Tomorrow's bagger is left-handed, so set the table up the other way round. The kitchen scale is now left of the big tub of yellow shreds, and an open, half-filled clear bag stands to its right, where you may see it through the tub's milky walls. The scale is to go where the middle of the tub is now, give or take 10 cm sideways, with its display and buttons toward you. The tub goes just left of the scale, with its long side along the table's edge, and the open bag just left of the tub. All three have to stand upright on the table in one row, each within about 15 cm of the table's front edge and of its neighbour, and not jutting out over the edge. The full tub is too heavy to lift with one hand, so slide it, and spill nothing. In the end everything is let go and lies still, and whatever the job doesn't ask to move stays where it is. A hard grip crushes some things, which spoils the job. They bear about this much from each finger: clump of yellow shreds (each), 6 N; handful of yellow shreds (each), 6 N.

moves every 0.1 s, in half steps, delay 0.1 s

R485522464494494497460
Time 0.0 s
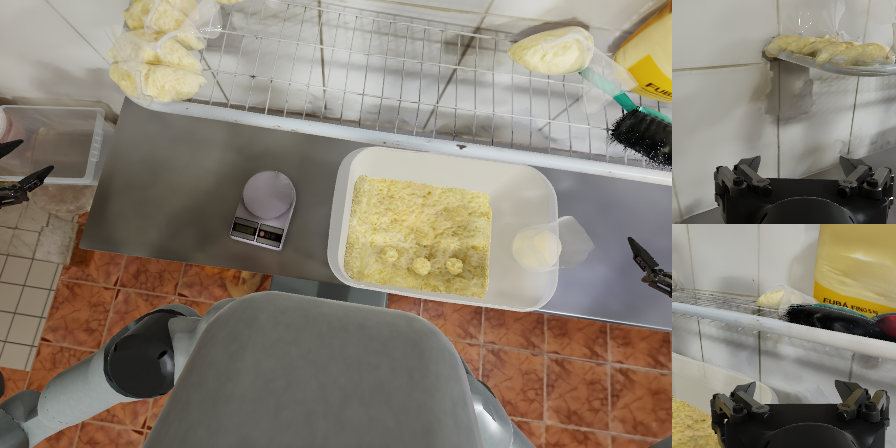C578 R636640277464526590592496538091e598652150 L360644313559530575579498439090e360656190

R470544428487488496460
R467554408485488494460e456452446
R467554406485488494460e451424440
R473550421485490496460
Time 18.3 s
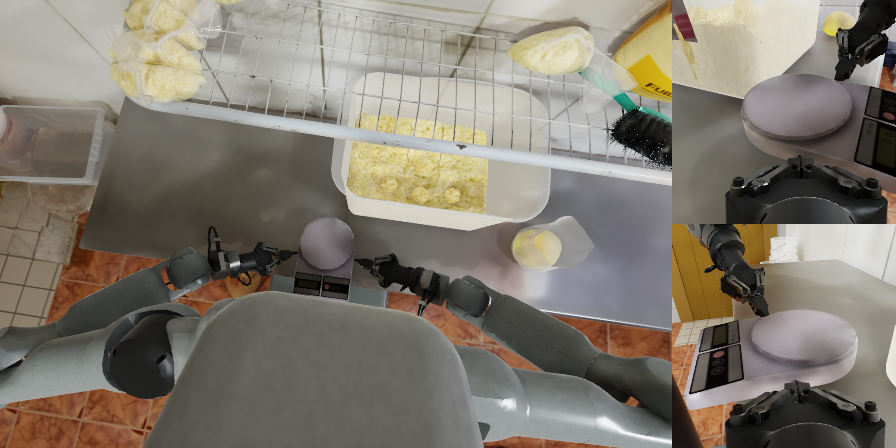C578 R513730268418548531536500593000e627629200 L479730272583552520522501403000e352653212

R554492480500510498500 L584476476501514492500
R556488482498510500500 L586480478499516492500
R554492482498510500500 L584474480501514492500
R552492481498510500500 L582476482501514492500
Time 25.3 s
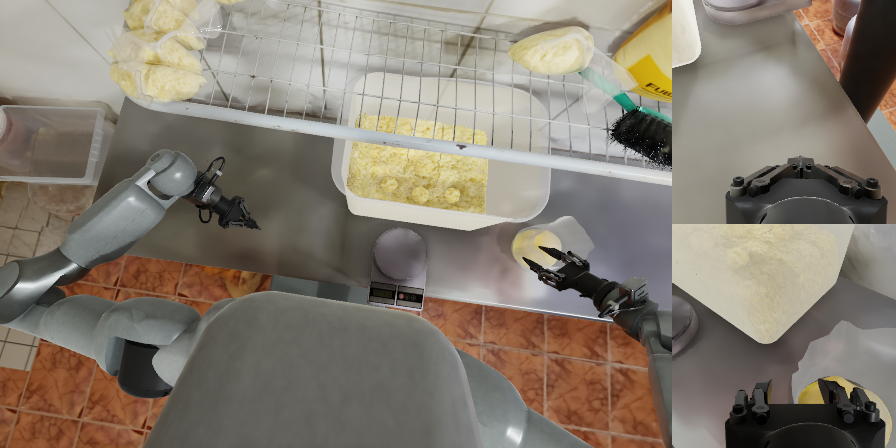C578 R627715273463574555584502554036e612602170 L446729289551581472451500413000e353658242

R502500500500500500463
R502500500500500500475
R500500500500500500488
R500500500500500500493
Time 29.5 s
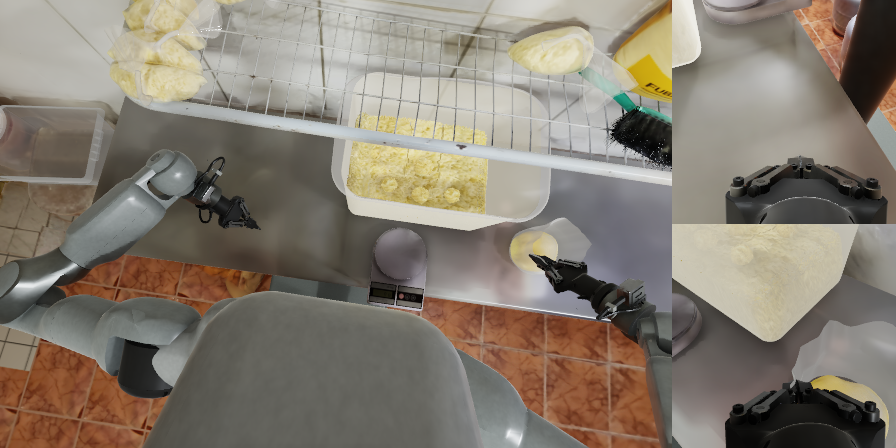C578 R625711272462575555584502555004e610602167 L446729289551581472451500413000e353658242

R506410503e471488464
R505440505
R503474504
R498494498
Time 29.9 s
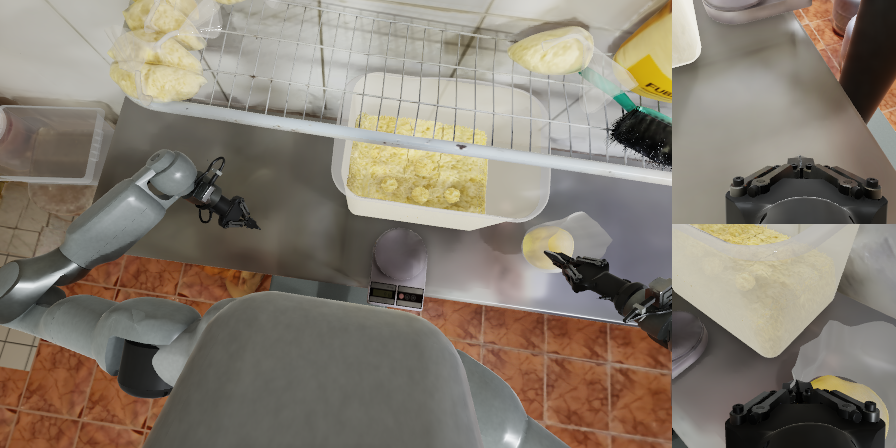C578 R626701272463575555584501554003e607601163 L446729289551581472451500413000e353658242

R498496500
R500496500
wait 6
R465500469500488500497 L503486506500492498540
R429500437500476500497 L504472512500484498540
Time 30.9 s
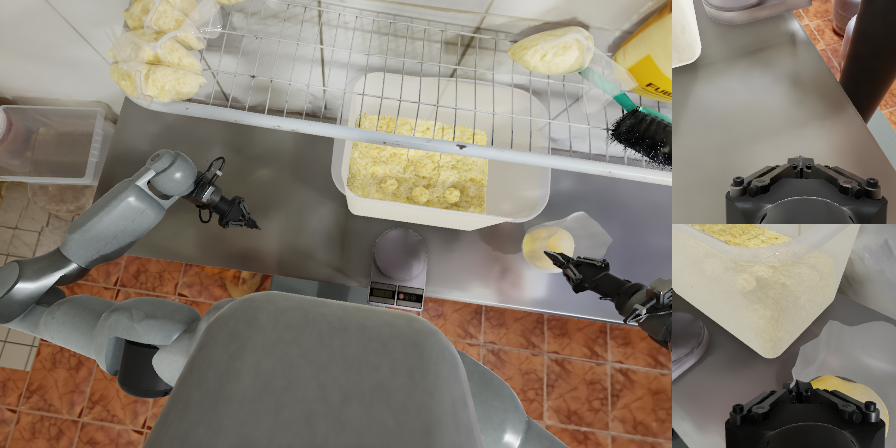C578 R624700271461574555582501558003e605599161 L447728289552581473454501411007e353656242

R414502419498472500497 L502466514500480498540
R414502421498472500497 L504466512500480498539
R414502435498472500497 L502468512500480498527e485438494
R412502450498470500497 L503468510500482498515e487434496
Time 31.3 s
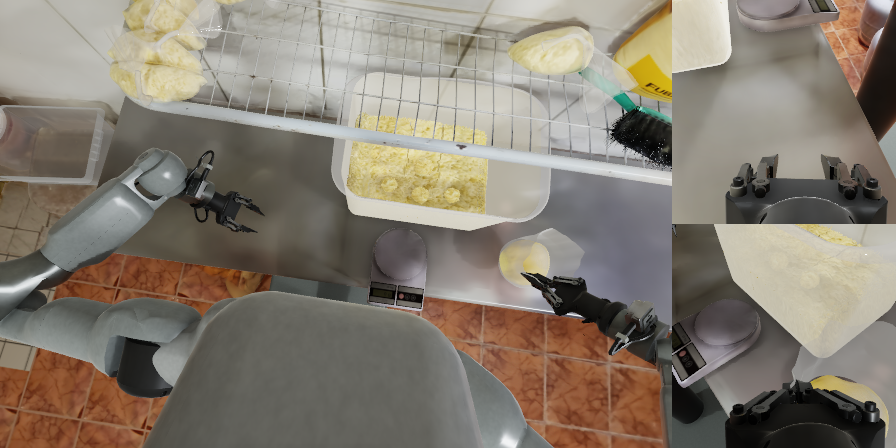C578 R606700256450575545568501573003e599596157 L448721293557580482468502405062e350646240

R407500473500464500497e492506489 L501470508500482500500
R405500487500462500497e506512499 L503468508500480498500
R404498503502460500497 L501468510500480498500
R402500506500458502497 L499470510498482500500e500416502
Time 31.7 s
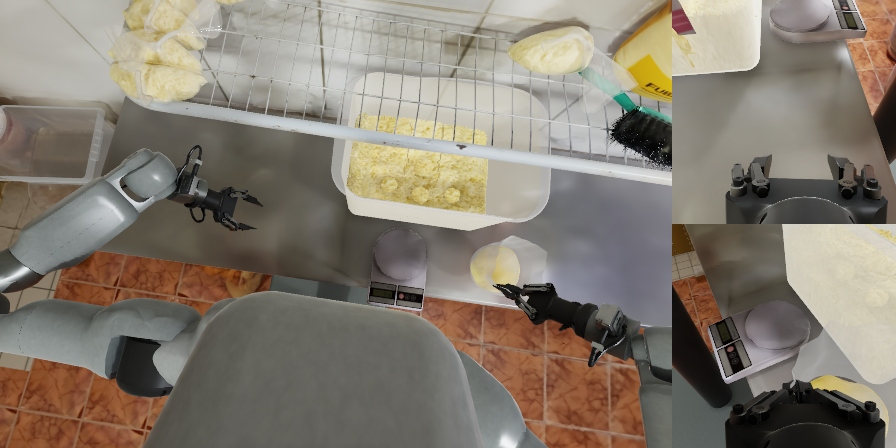C578 R588700251441575530547501588003e599597156 L449714296561579491482502402065e349630240

R400500506500458502497 L501470510498482498500
R400502506500458502497 L503468510500482498500
R398502504500458500497 L501470508500480500500
R398502504500458500497 L503468510500480498500
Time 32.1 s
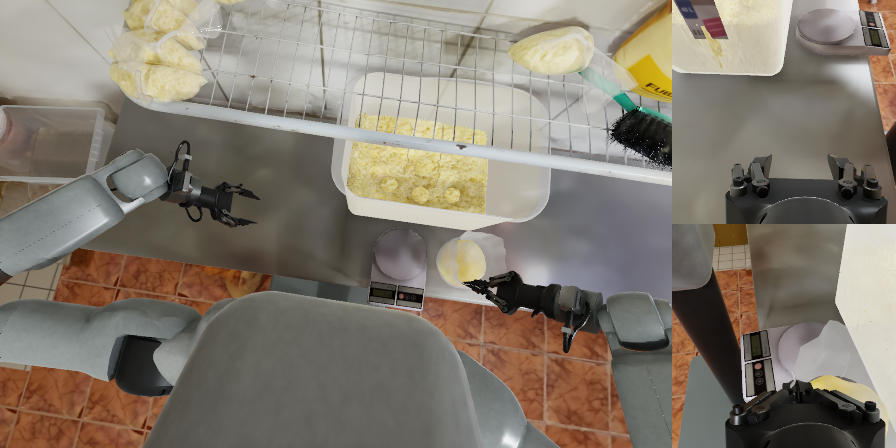C578 R569700252435575513521501598003e605601162 L449707299563578499496502400065e350614240

R394500507500460502497 L503468510500482498500e508458483
R392502509498462502497 L502468512500482498500
R386502510498470502497 L504466512500480498500
R379500513500478502497e545540564 L504466512500480498500
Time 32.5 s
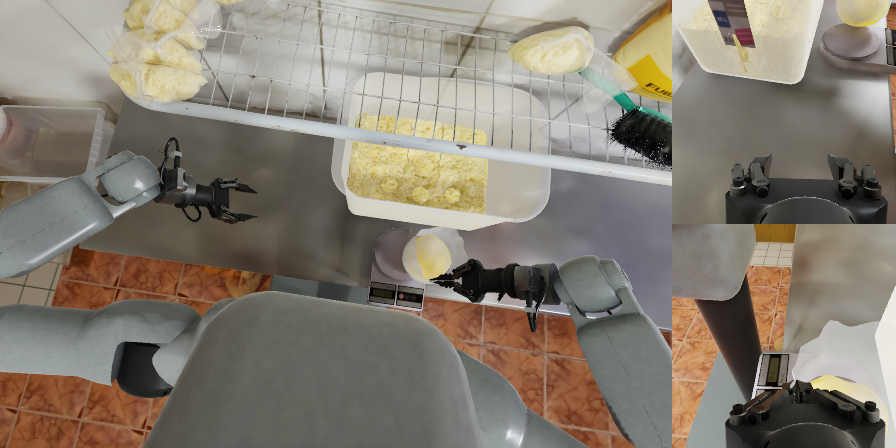C578 R550700253434575497497502600003e614608172 L450700301563577508511501401065e351605236

R377500513502482502497 L506466511500480498500
R376500511500480502497 L504466512500480498500
R374500512501480504497 L504466512502482498500
R371500514503480504497 L504466512502482498500
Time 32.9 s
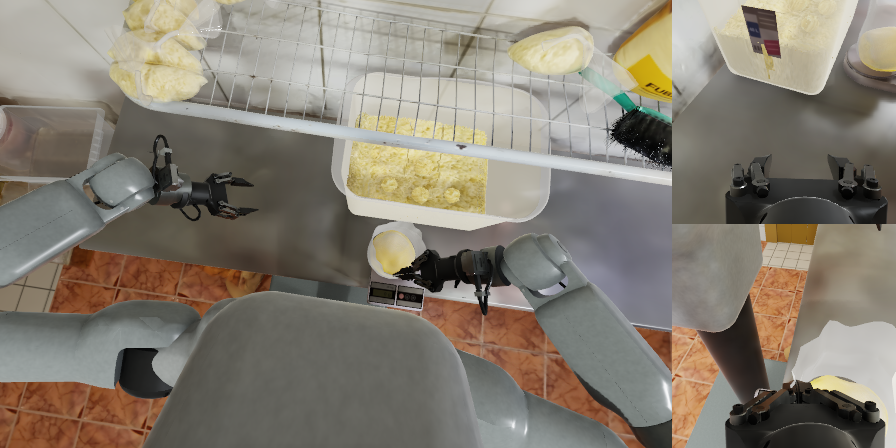C578 R528700257435575490488502599003e623620188 L451693304563576517525501403065e353599232

R370504512501484504497 L504466512500480498500
R368504512501488506497 L504466512500480498500
R370510512503490506497 L504466512500480498500
R370512510503492504497 L506466511500480498500
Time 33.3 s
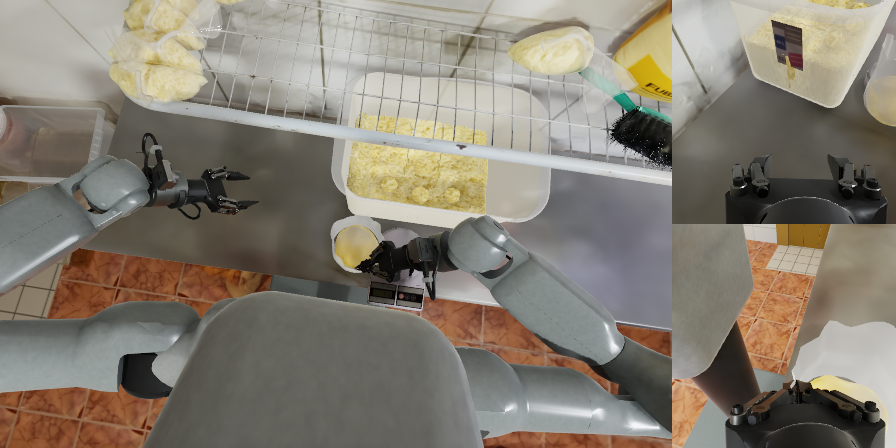C578 R505703261436576487483502598003e626639212 L452687307561575526540500408065e354595227

R394508509501496504497 L505478507502490498500
R416502508501498506497e475542594 L502492502e508482499
R435506513500502502497e481504581 Le508480503
R443508514500504500497
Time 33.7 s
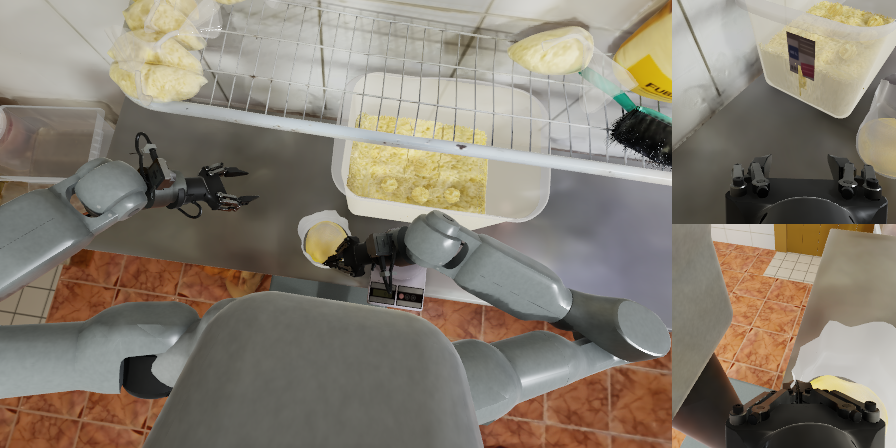C578 R488705263434574488484502599003e622649233 L452684308560574530544501410065e355592225

R444506520502508500497
R447508524502510498497
R451510525502510498497
R449508525502512498497
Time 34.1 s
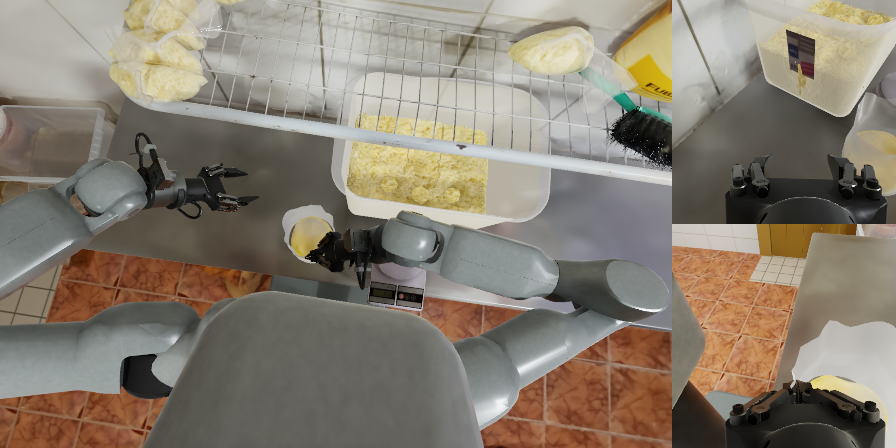C578 R477706268433574493492502600003e617642250 L452684308560574530544501410065e356591226

R447508526502512498497e459466581
R447508524502510498497 Le507488505
R447508524502512500497 Le507486505
R446508522500512500497
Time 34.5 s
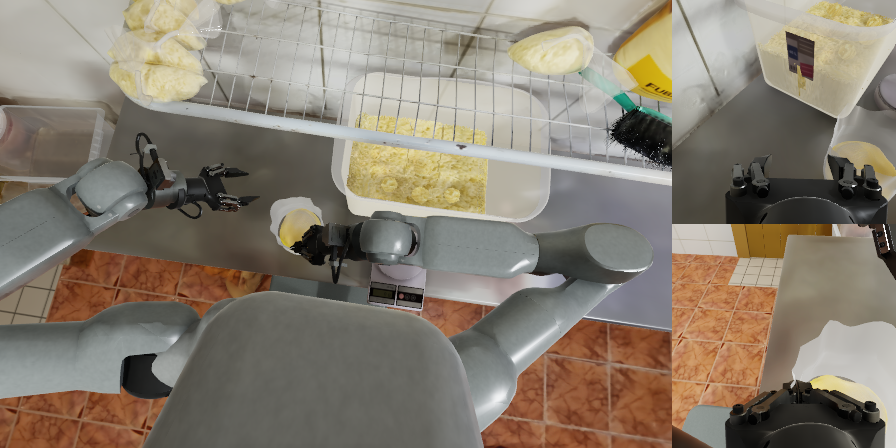C578 R468707274433574500502501600003e611638262 L452684308560574529544500410065e356591226

R465506509e466492543
R486504500e483488521
hold
hold
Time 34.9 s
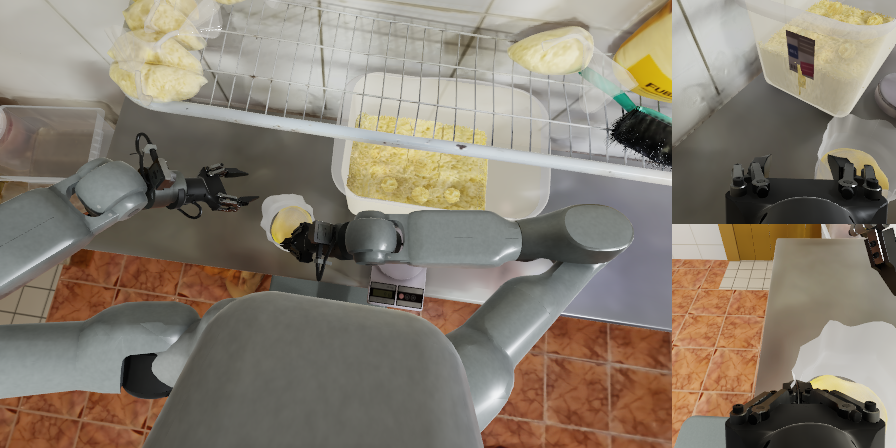C578 R463707275433574502506502600003e606637269 L452684308560574529544500410065e356590226

hold
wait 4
L541514492
L583530486
L589542475
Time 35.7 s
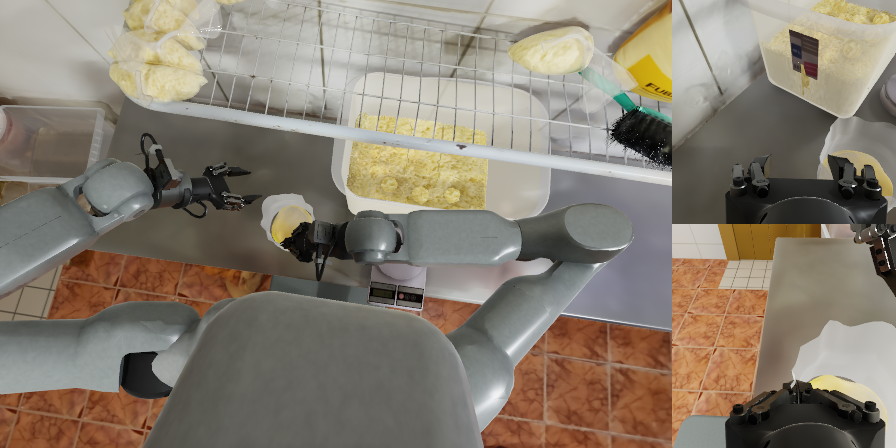C578 R463707276433575502506502600003e605637269 L459687308559575531545501411065e355595232

L568544478e493550578
L535550487e509506561
L512560488
L501562494
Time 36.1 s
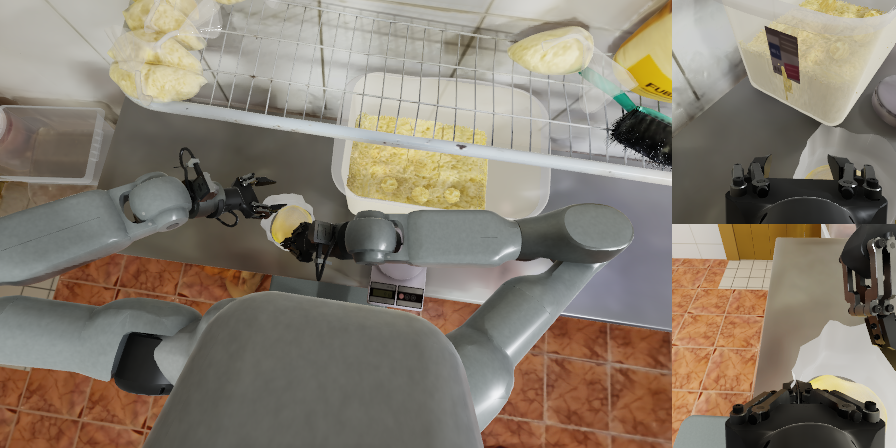C578 R463707276433575502506502600003e605637269 L467697306560574530544501410065e353604244

L502560498e503520538
L502536498498500500460e506502527
L497516496498500502460
L500500500500500500460
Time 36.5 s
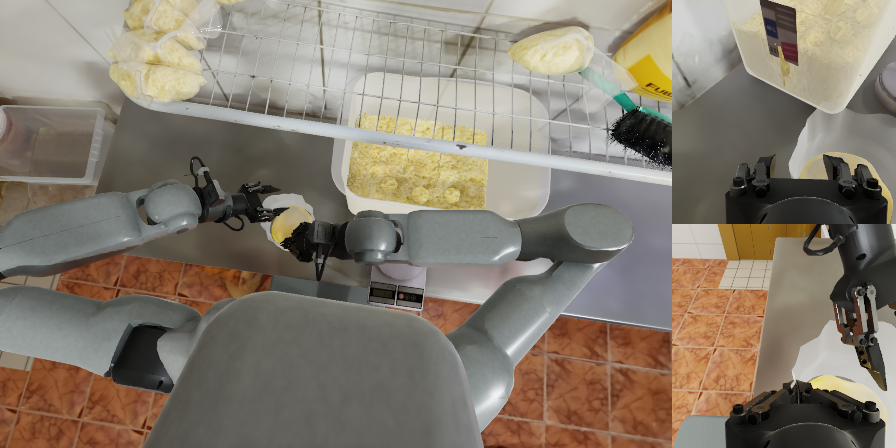C578 R463707276433575503506502600003e605637269 L467705306560574530544501410036e353607249

L500500498500500500464
L500500498500500500476
L502500500500500500490
hold
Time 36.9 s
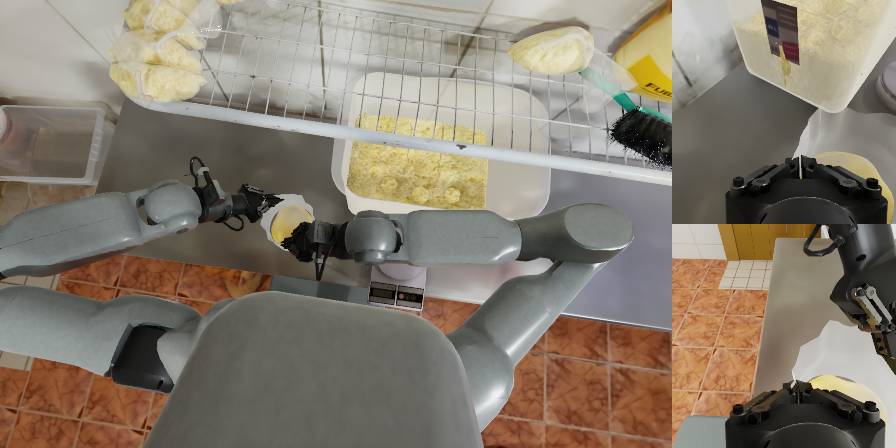C578 R463707276433574503506502600003e605637269 L467705306560575530544501410005e353607249

hold
hold
hold
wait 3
R500500500500500500540
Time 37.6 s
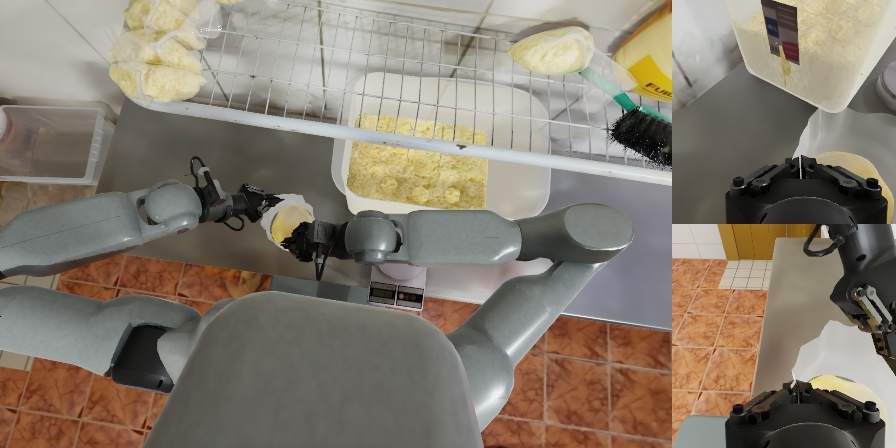C578 R463708276433575503506502600003e605637269 L467705306560575530544501410004e353607249

R500500500500500500540
R500500500500500500540
R500500500500500500521
R500500500500500500509
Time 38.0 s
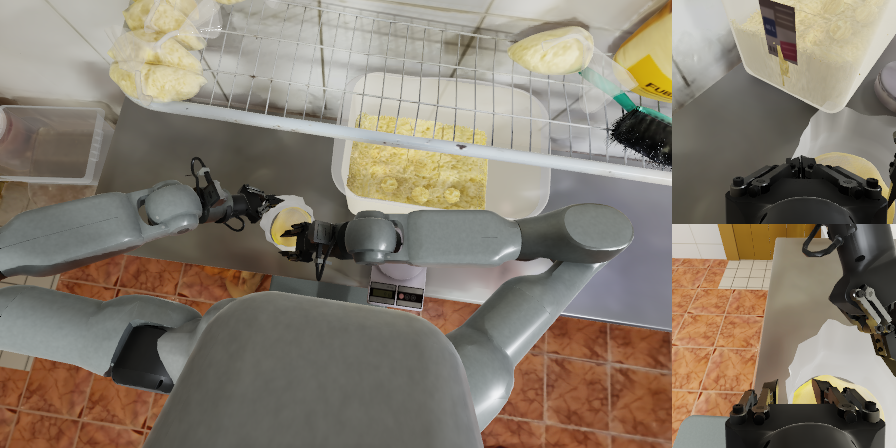C578 R463707276433575503506502600046e605637269 L468705305560575529544500410003e353607249

hold
hold
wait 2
R506470499
R514440498
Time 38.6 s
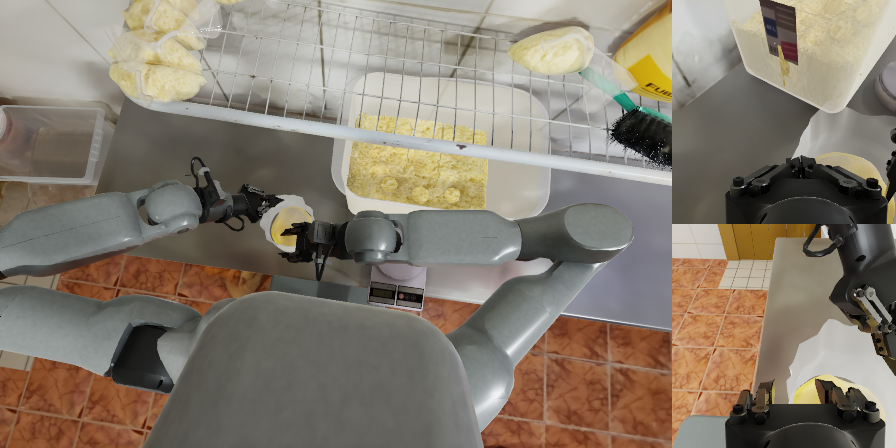C578 R463706275434575502506503600048e606634268 L468705306560575529544500410003e353607249

R516420502e518418481
R521422505e519410475 Le507484505
R553450501504500501500 Le507482505
R582476495505498503500 L496502499
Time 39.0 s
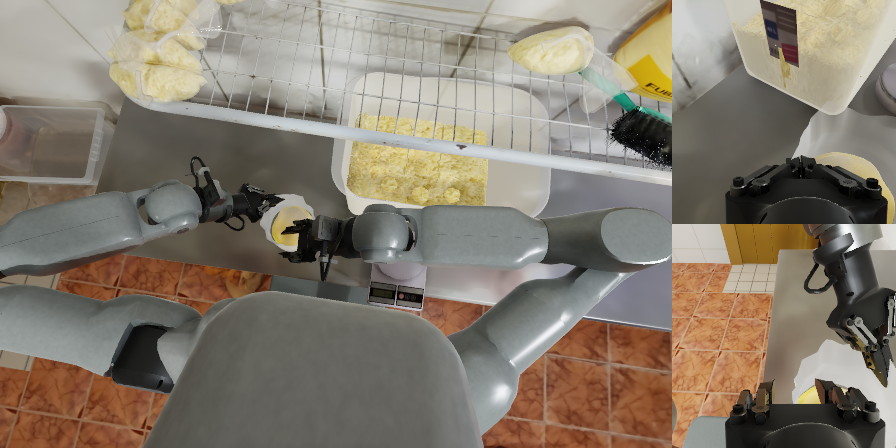C578 R468692274433574501504502600048e611624261 L468705306560574530544501410003e353606249

R586498496e570478377 L476500503
R573502500499504504500e549478392 L455498510
R564504499 L442498516
R563506499501502504500 L438500517
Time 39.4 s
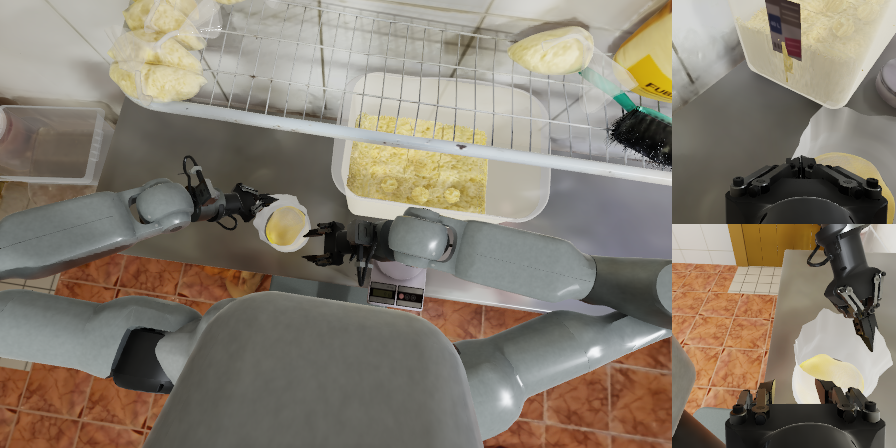C578 R482692272431573501502502600048e622621240 L461705307560574529543500410003e355600245

R582510495501504506460 L414500520
R606516491499508508460e533546318 L390500525
R614520494500516512461 L375502532
R615524500500522514480 L377502531
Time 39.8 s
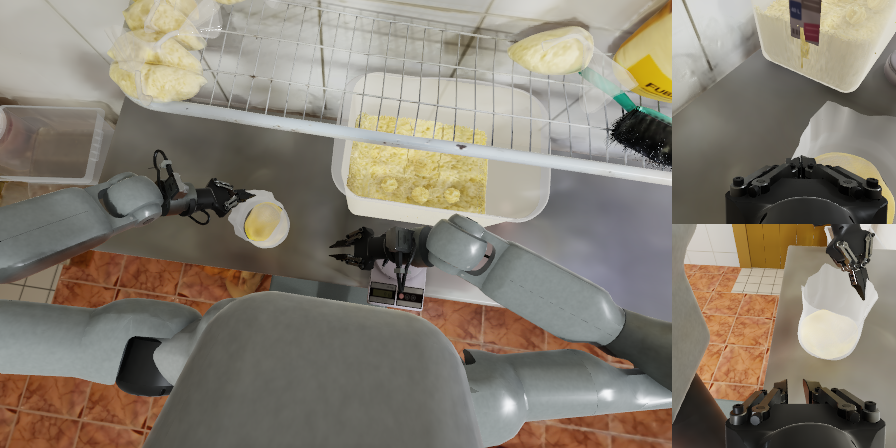C578 R498695269429570501502500600013e626627216 L446705309561574528543499410003e358590240

R615528500500524514494 L377500531
R617532498500524514500 L375498532
R616534494500524512500 L375498532
R618536494498524512500 L375498532
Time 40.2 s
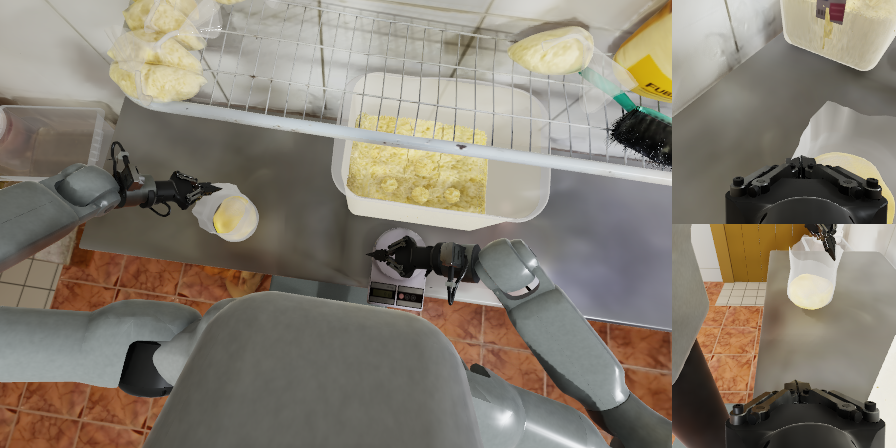C578 R522701268423563512514499599000e619639177 L420705315561574528543499410003e360585237

R618534494500522512500 L375498532
R620536493500522512500 L375496532
R620532493499522510500 L377498531
R620528493499520508500 L377498531
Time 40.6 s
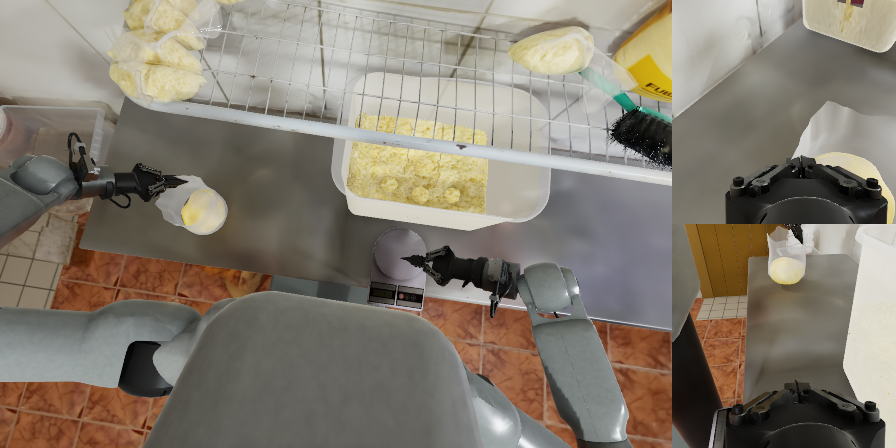C578 R544707267420556522526500597000e610642161 L398705320561574528543499410003e359587237

R620520493499520506500e482484474 L377498529
R622516495499522504500e489478481 L377496529
R622516493498520502500 L398504524
R622514493500520500500 L420510523
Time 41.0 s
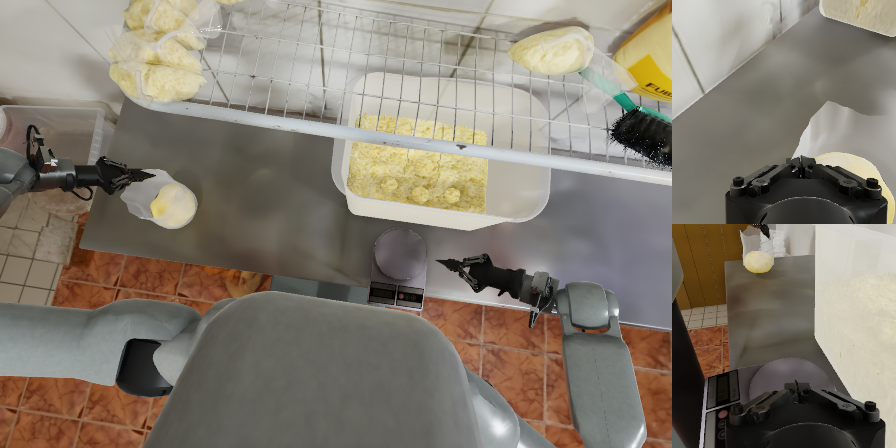C578 R567710266421553532538501593000e607640157 L376706324560574529544499410003e356594239

R622510495500520500500 L449520513
R621508497500520502500e512474510 L465524509
R621508499500520502500e521468519 L477526505
R620516493498518500500 L478528505
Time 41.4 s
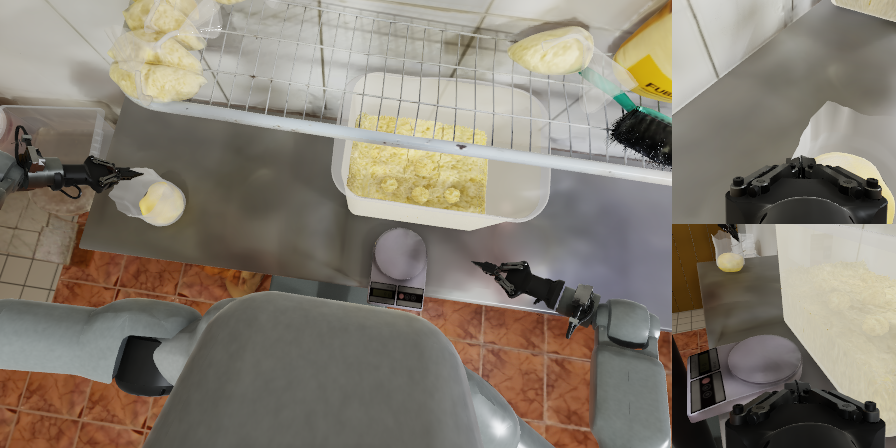C578 R591711266426551543550500587000e608638157 L369712325560575529544500410003e353601241

R613514500498518502500 L484514504
R606512509500518502500e527484535 L490502503
R589510528500516502500e532480544 L494494503500502502540
R578514536498516500500 L496496501500502502540
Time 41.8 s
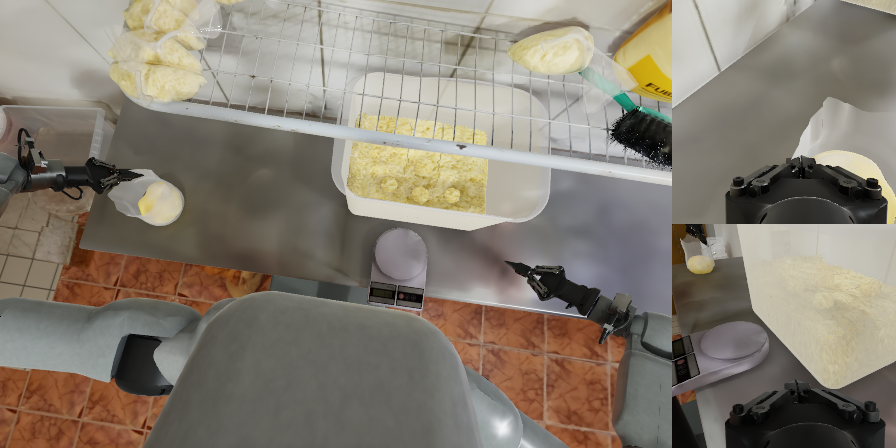C578 R611712268431550552560500580000e613636163 L367714326560575529544500410010e352605241

R560512554498512500500 L498496500502500500540
R550510566500508500500 L498496500502500500531
R533506588500506500500 L498496500500500502518
R522506600500506500500e537486580 L498496502500500502509
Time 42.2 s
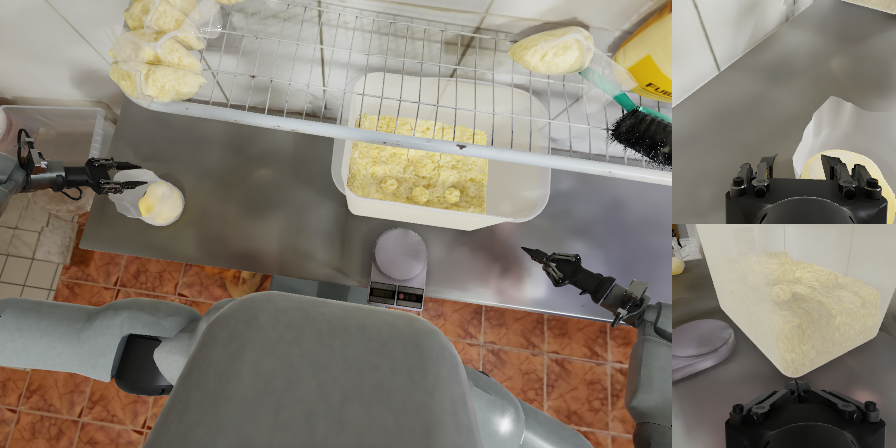C578 R622714281435550557566501575000e619635175 L367714326560575529544500410058e353603241

R507506610500506500500e534484586 L500454502
R499512611 L500414500
R493512612498504500500 L496392503
R496510618498506498500 L500398498
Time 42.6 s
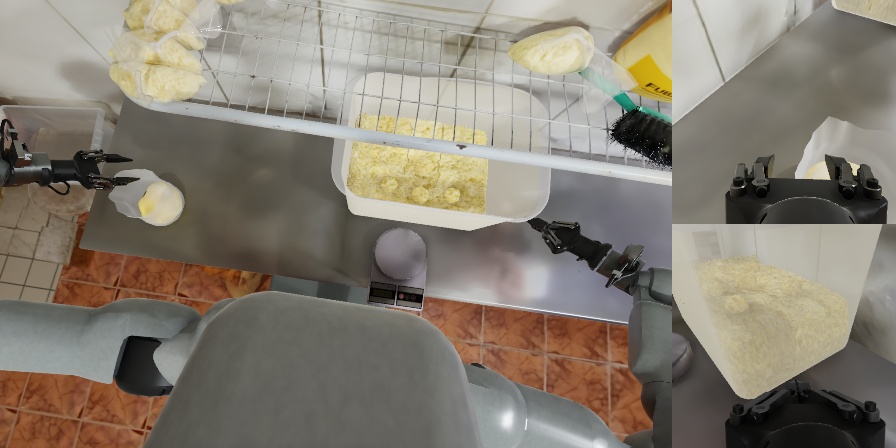C578 R624715301437549560570500572000e624633188 L367703326560575529544500410059e355597240

R483508593 L500440498
R470506575 L498480500
R471506553 L502504498
R474506542
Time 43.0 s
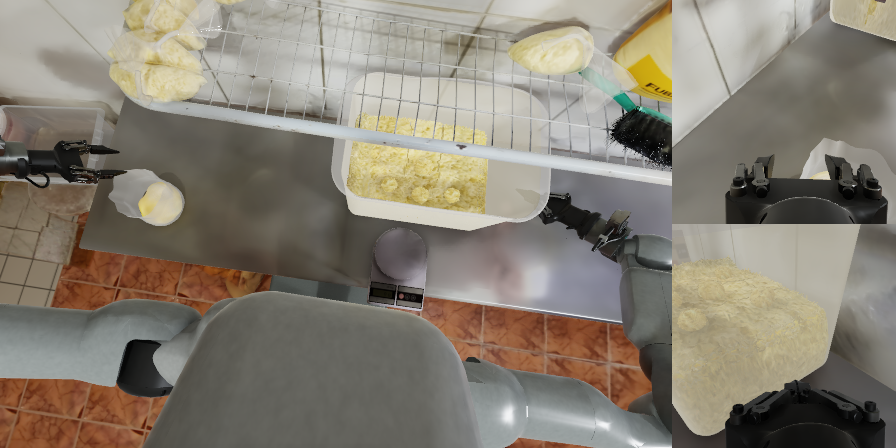C578 R620715320439550561571500570000e627631202 L367692326559575530544501410059e357590238

R485504522
R491504507
R498504498
R498504498
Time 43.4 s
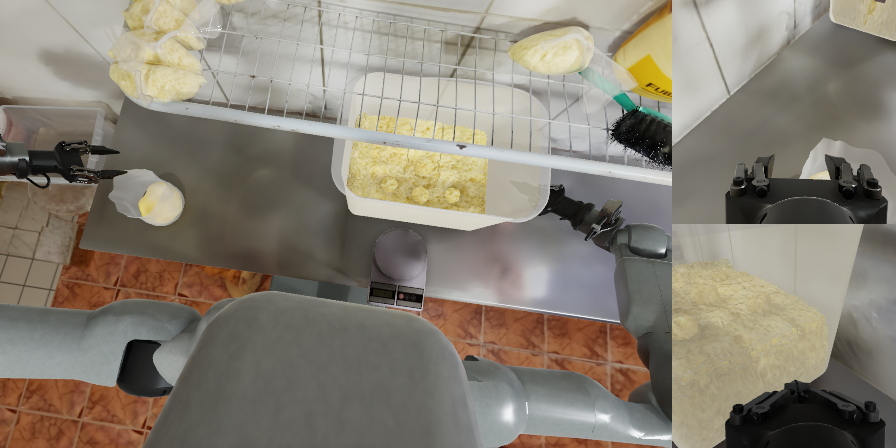C578 R618716323439550561571500571000e627631205 L367692326559575529544501410059e357590238

R500504498
R500504498
hold
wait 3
R486500502 L515478490500500500530
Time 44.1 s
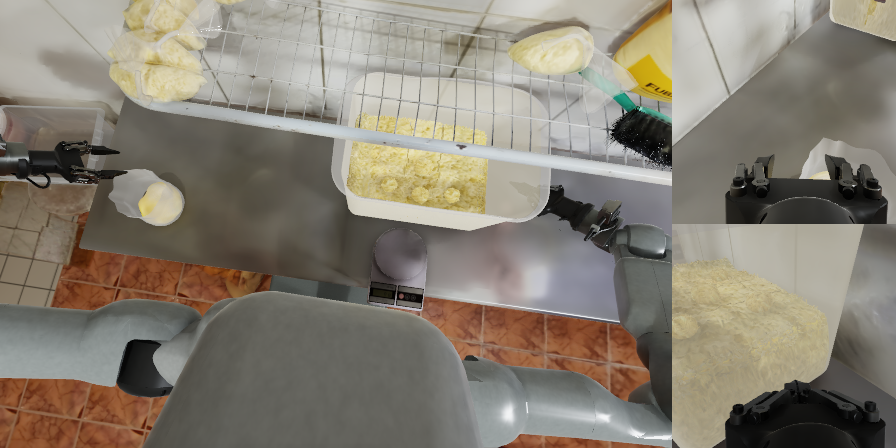C578 R618716322439551561571501571000e627631205 L367692326559575529544501410059e358589237

R472500504 L528458482500500500530
R466496505 L531444479502502500522
R469494506 L533446479500502500506
R474492504 L535446477
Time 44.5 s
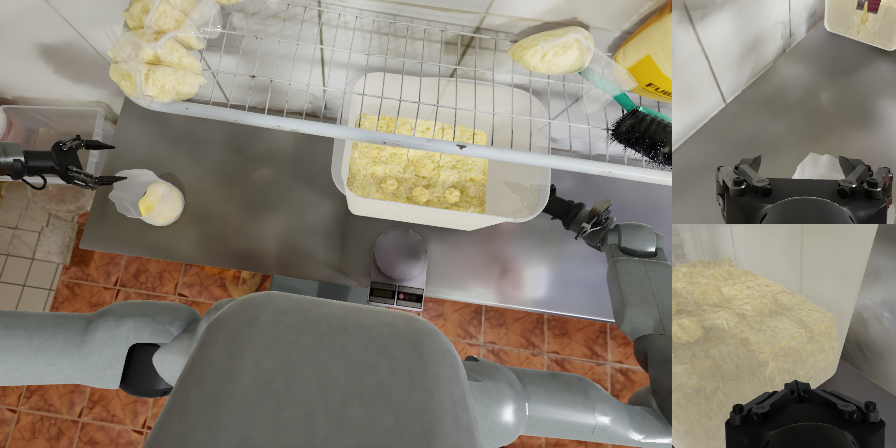C578 R612717323439551561571501571000e627631203 L373684322560575529544500410089e362582234

R478492499 L535444477
R482490499 L535448475
R478490499 L535448477
R469490498 L539452478
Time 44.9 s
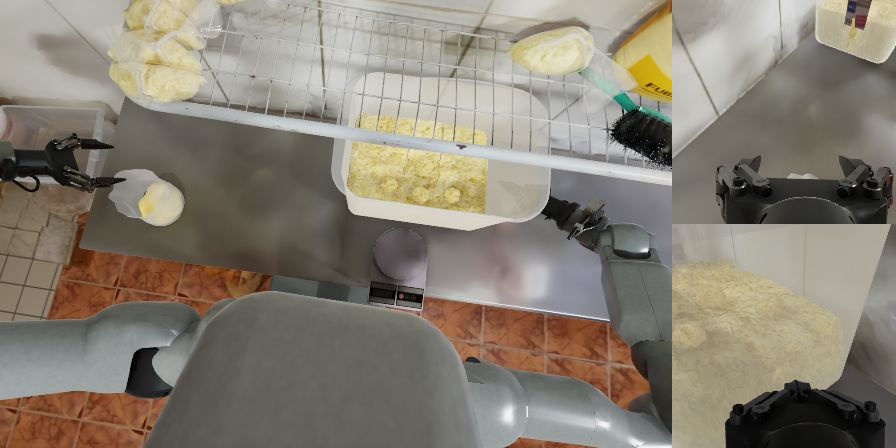C578 R610717323441552562572501569000e627632200 L379673318560575529544500410089e367574228

R461488497 L542456480
R451486497503494504500 L546464481
R441484498503492504500 L548470483504502499500
R429484500501490504500 L554478484504504497500
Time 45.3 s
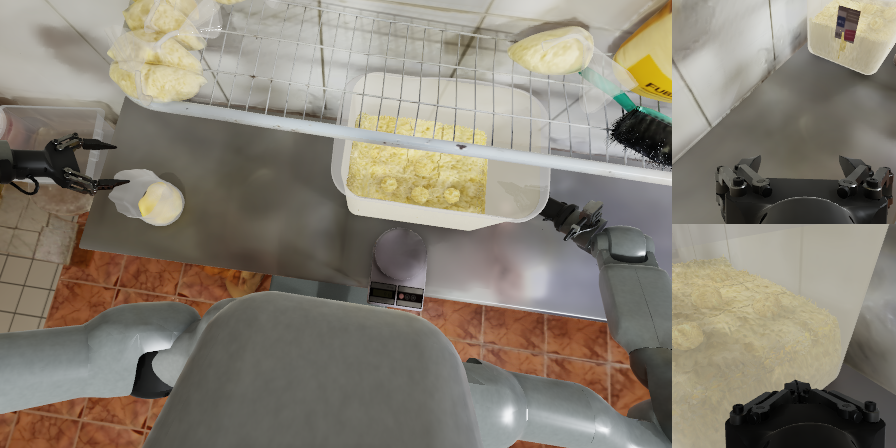C578 R609717323443552564574500567000e626632197 L388666314560575529543501410089e372568222

R422482505503490506500 L559482486504506497500
R416480506503490506500 L563488487504508497500
R414480506503490506500 L565492489504508497500
R410482509503490504500 L567496491504506497500
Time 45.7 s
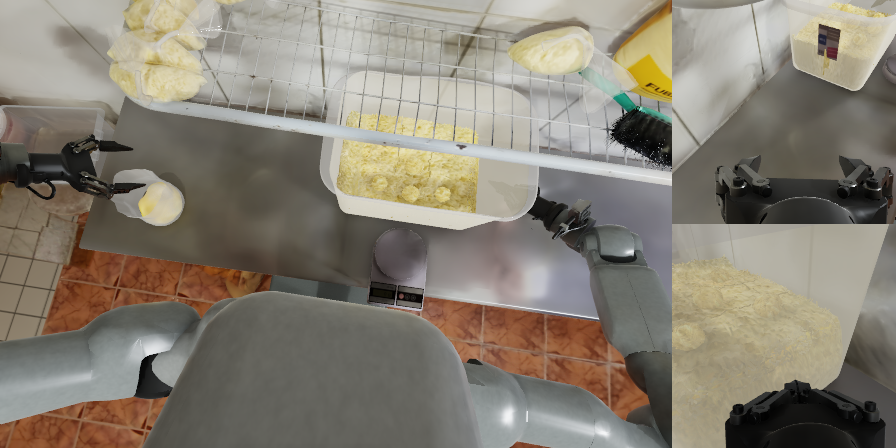C578 R602716324442552563574501567000e626632196 L400664312562573528540502408089e375566218

R408482509503490504500 L567496491504506499500
R400482508503490504500 L569496488504508499500
R394482507503490506500 L569496488504508497500e502500484
R390482505503490506500 L567496489504506497500e500502484
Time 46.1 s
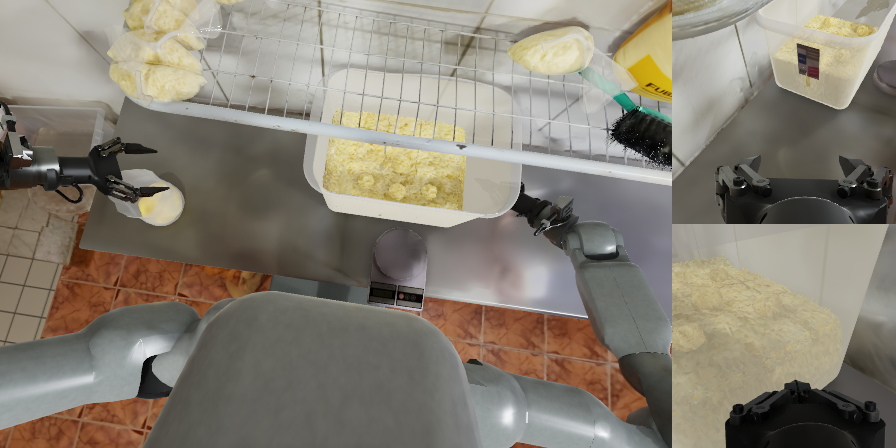C578 R593716326443553563575500567000e626632196 L411664310564572528537503407089e377564216

R390482505503488506500 L567496489504506497500
R388484506503488504500 L567498487504508497500
R388484506503488504500 L567498489504508497500
R385484502503488506500 L567496489504506499500
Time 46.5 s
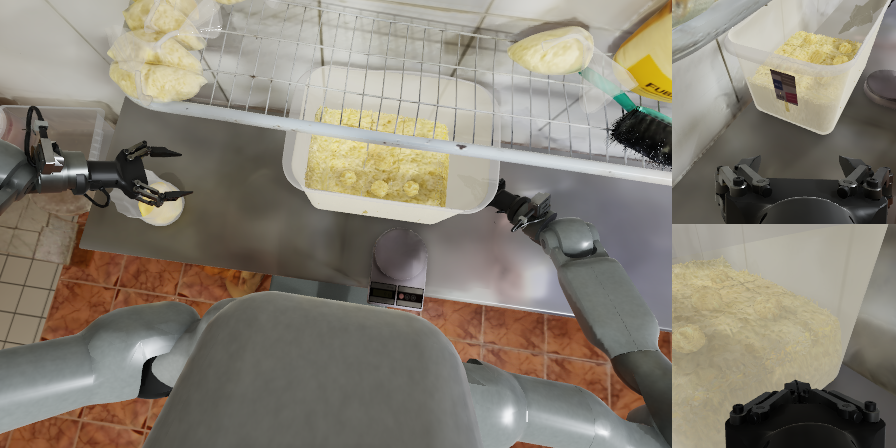C578 R579716328444552564575499566000e626632197 L426664308567570526532505406089e377565215

R385484500501488506500 L567496489504506499500
R385486500501488506500 L567496487504508497500
R387484500503488506500 L567498487504508497500
R387486500501488506500 L567500487504508497500
